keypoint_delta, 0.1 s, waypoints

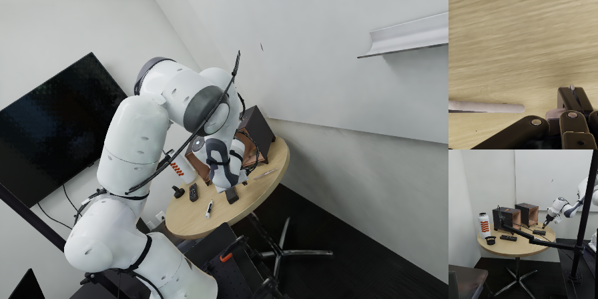R -241 541 974, 5 89 44, -100 1 8, 4. Camera 579, -22 34 92, 84 54 0

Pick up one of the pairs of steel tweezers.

R499507502491499503500498502
